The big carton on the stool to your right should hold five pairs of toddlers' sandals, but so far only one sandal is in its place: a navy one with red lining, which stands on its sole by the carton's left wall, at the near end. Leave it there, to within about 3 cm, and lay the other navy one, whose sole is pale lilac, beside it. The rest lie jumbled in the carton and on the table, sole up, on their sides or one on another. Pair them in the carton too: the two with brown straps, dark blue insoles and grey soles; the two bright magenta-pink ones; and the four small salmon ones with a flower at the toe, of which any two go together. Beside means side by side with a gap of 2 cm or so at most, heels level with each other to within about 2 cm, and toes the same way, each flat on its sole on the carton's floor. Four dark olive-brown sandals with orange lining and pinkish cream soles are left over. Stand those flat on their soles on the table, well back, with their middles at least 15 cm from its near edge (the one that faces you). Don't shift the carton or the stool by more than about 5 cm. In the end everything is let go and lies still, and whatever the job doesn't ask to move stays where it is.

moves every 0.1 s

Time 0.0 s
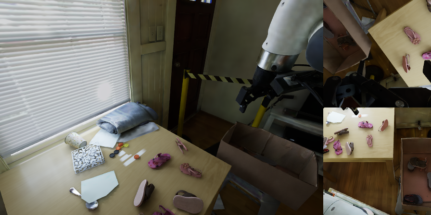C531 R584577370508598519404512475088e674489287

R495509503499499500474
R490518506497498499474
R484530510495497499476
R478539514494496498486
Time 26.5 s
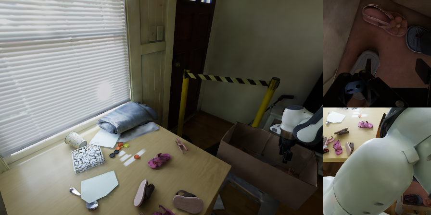C531 R691690416516598491463498407070e691526370

R497493515521519505500
R496493515520518505500
R497494511514513504500
R497495510513512504500
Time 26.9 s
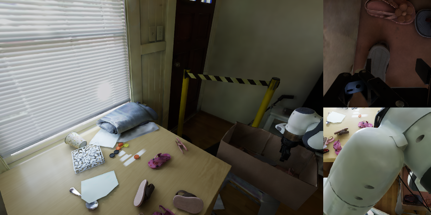C531 R690689418511599506447511416070e685525371

R496496512513512505500
R498497511513512505500
R497500509511510505500
R498504507508508504500
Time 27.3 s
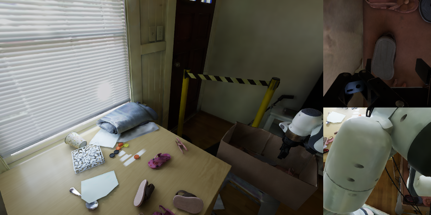C531 R689686421508598516437517424070e676526372

R499506506507506504500
R501507505505504503500
R502507504503502502500
R503506504
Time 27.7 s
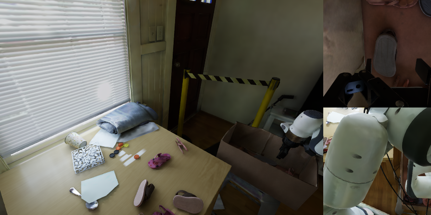C531 R688686421507598519434519427070e671528373

R503505505
R503505505
R502505505
R501505504
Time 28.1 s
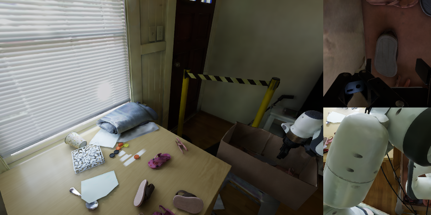C531 R689687421506598520433519428070e671528373

R500504504
R500502503
R500501502
hold
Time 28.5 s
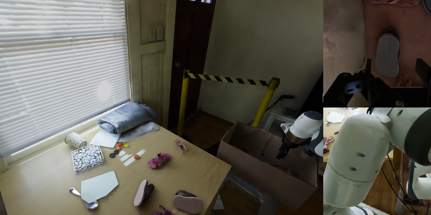C531 R689688422506598521433519428070e671530374

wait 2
R500499499
R500499499
R500499499
hold
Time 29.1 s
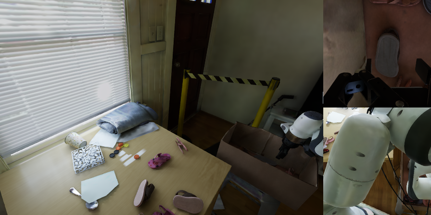C531 R689688422506598520434519428070e671530374

hold
hold
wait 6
R500509500499500501515
R500520501498500502515
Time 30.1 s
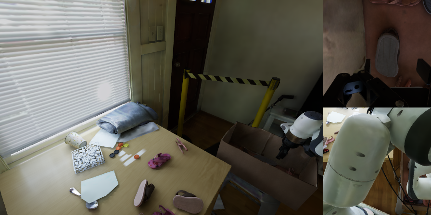C531 R688688422506598520434519427077e672531375

R501535502497500504512
R502549503496501505500
R502544503497501504500
R502542504497500504500
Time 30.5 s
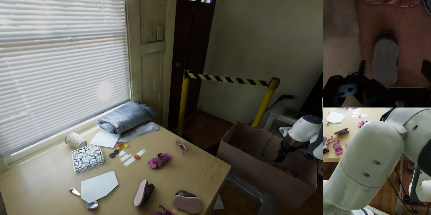C531 R689697422502598518432514428085e678537378

R500538505498500503500e520533511
R498536506
R499535506
R497529504
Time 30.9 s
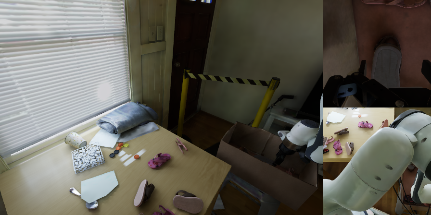C531 R690705423500599517432512427085e682544380

R496526503
R496524503
R497522503
R496521503
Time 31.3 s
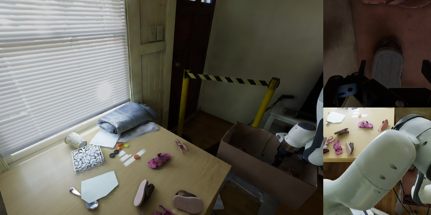C531 R690709424500599516433512427085e682549381

R496517502
R496517502
R496517502
R496518502
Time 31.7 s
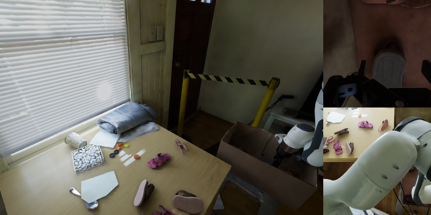C531 R690712424500599516433512426085e682551382

R496516501
R495514501
R495512501
R495510501
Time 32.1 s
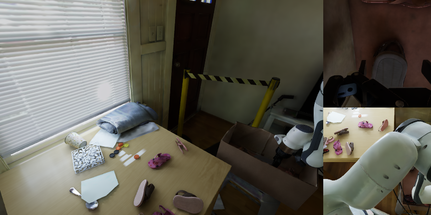C531 R690713425500599516434512426085e682553382

R496509500
R496508500
R496508499
R497506500500500501460
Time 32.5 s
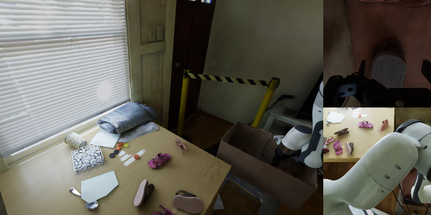C531 R689715424500599516432512428083e681554383

R499503500500499500460
R500500501500499500460
R501499501500499500460
R501498500500499500460
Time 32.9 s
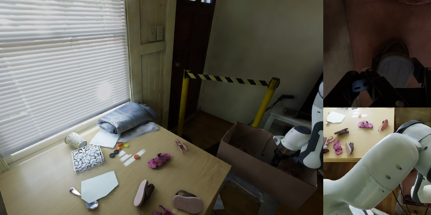C531 R689716425500599516432512428055e682555383

R501499499500499500460
R500499499500499500460
R500499499500500500460
hold
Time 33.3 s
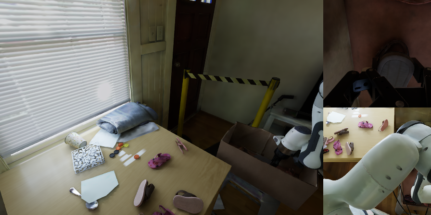C531 R689716425499599516432512427054e682555383

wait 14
R501489499
R501478498
R500462498
R500447498
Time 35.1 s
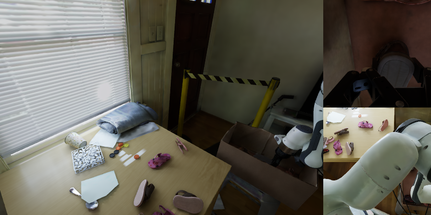C531 R688712425499599517432512428054e682551382

R499437497500498498490
R500434494499497496490
R501431491499493488490
R501428490500490482490
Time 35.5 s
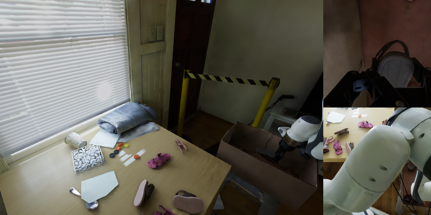C531 R689695425502598519435515426054e678536377

R499423490500487477490
R493418491500486475490
R492414491500488476490
R494412490499489477490
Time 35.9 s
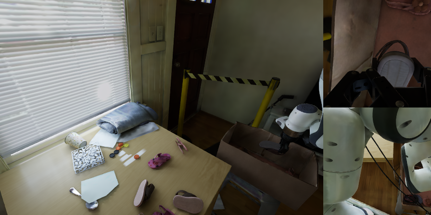C531 R687674424521595522452530418054e657520365

R493413489499489477490
R490413488498488477490e500432419
R482418488498487476490
R473424489497487476490
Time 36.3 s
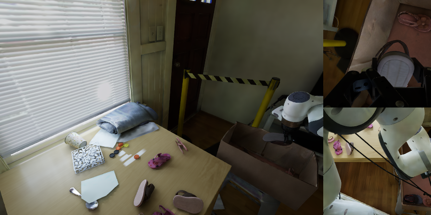C531 R685655422539589524466538414054e651505348

R462433489496487476490
R457439491496487476490
R456450495497488478490
R456460497497490480490
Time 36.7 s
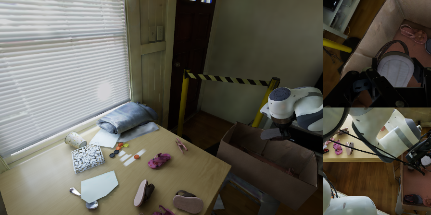C531 R670639416557578526489539409054e653496332

R457467500497491481490
R456474504498493482490
R454478508498493483490
R452482510498494483490
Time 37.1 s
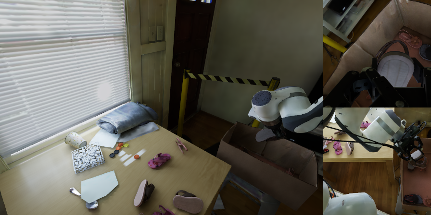C531 R657635412566570528502535407054e648496328

R465486513499496486490
R463489513499496485490
R461492513499496484490
R454492511499495483490e457526506
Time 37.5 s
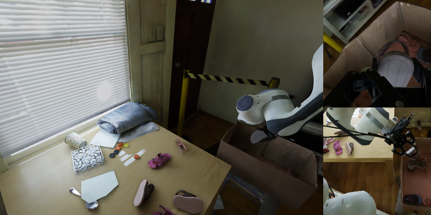C531 R646634411572563529510531406054e639500328

R461493512500496486490e464523506
R458496511499496485490
R457498511498496483490
R453498510497496482490
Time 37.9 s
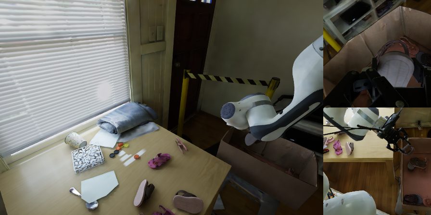C531 R636634410578554530518526405054e629506328

R448503509497496482490
R445508508497497482490
R445511507498497483490
R447517508498498483490
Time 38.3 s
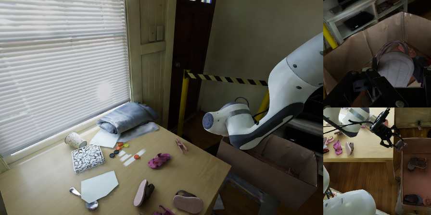C531 R623637408584544531526519405054e618517328

R449521507498498484490
R450525507497498484490
R461519508498499488490
R463522507498499488490
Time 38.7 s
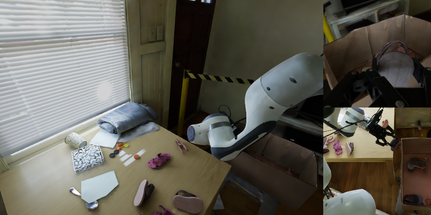C531 R612644408588534532530511405054e607531329

R466522506498500488490
R467523505498500488490
R471520505499500490490
R474518504500500491490
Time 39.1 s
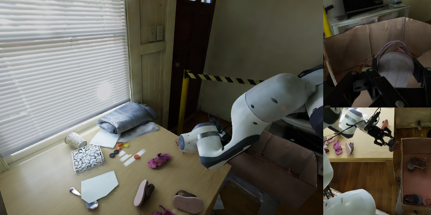C531 R606651408591527532532505405054e602544330

R478515504500500492490
R479512503500501493490
R481509503500501494490
R482508502500501495490
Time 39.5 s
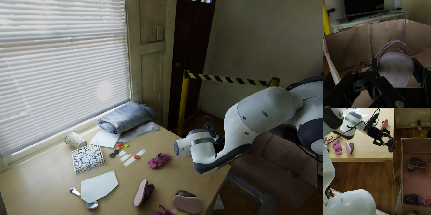C531 R602655408592522533533502406054e599553331

R485506502500501496490
R486505501500501496490
R487505501501501496490
R487506501501501496490
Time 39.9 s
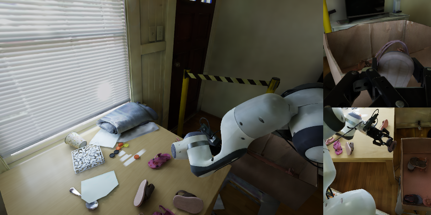C531 R600657408592520533533500406054e598558331

R489505500501501497490e500522507
R490504500
R492501501
R494499503
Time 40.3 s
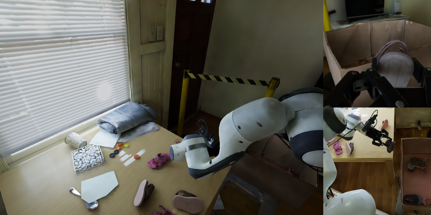C531 R598658407593519533533499406054e598561331

R495498504
R495498504
R495499505
R496499504
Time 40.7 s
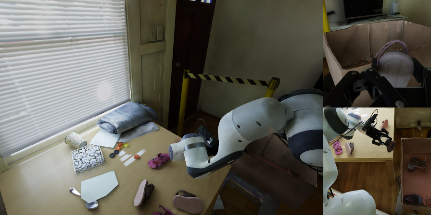C531 R598658408593518531532499405054e598562332

R497500503
hold
hold
hold
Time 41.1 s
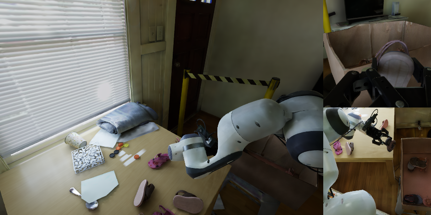C531 R597658408593517532532500405054e598563333

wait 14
R497507498
R494516497
R486525495499500501490
R479532493499500503490
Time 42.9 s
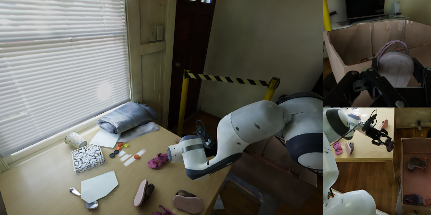C531 R595660408593518533534500406054e598565332

R471529490498501506490
R465524488497502508490
R461518486496503510490
R459516486495503512490
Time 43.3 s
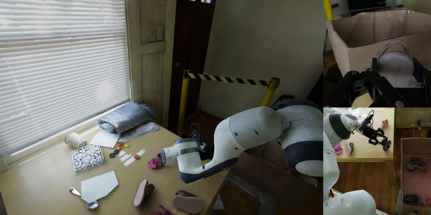C531 R587664405591524534534501406054e598570332

R458520485494502513490
R459525485493502514490
R461531486492502514490
R463537486492502515490
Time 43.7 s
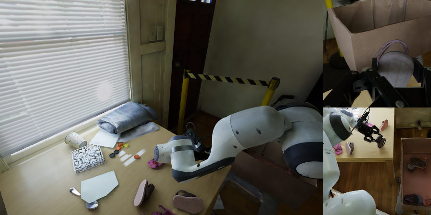C531 R576665401588534533534503406054e598571331

R465545487491502516490
R467552487491501517490
R472554488490501516490
R477559488490501515490
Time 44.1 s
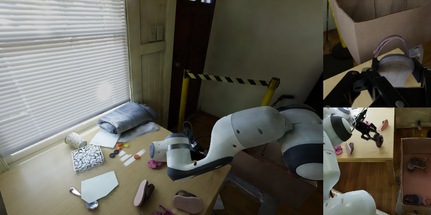C531 R569666400585541533534504406054e598573331

R482561488490502514490
R486563488490502514490
R490563489490502513490
R494563489490503512490
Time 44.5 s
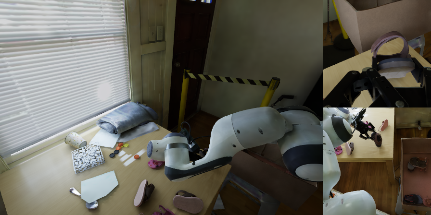C531 R563669399582547533535505407053e598574331

R499561490490503510490
R501562491491503510490
R503563491491503510490
R504563491491504510490
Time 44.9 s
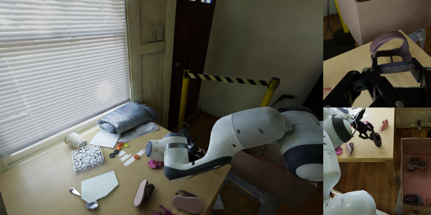C531 R561671398579551533536504407053e598574331

R507562492491504508490
R510559493492504507490
R513556494492505506490
R515554495493505505490
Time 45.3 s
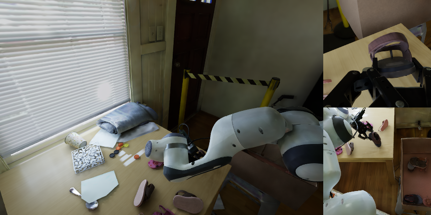C531 R559673397577554533537504407053e598574331

R516553496493505504490
R517552496493505504536
R517552496493505504536
R517551496493505504536
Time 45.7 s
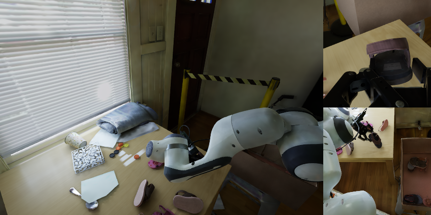C531 R560678396577556530535502406065e598576332

R514541499495504503528
R504520500498502502519
R494501498499500502511
R491495498
